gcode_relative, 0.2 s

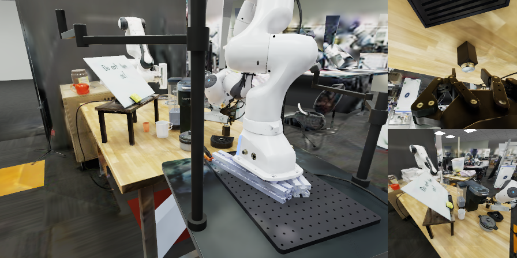R 516 -132 82, 43 -49 -76, 75 67 0, 57. Camera -608 432 482, 90 -30 -33, -31 -95 0

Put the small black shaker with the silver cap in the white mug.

G91 G1 X2.5 Y-1.4 Z-4.8 A0.0 B0.0 C0.0 S56.6
